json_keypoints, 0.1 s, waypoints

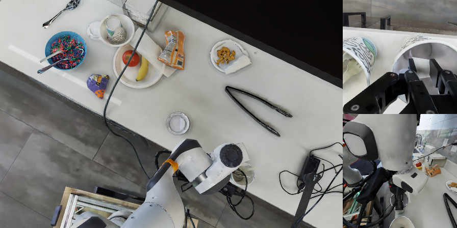R 334 -306 92, -2 -1 -100, 19 98 -2, 26. Camera 230 -147 1392, 19 4 -98, 23 -97 1
{"arm": {"points": [336.2, -304.8, 212.3, 329.7, -328.6, 92.7, 338.4, -283.9, 92.0]}}

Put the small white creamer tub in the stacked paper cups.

{"arm": {"points": [332.8, -300.9, 208.5, 327.4, -330.3, 88.6, 338.3, -272.7, 88.3]}}
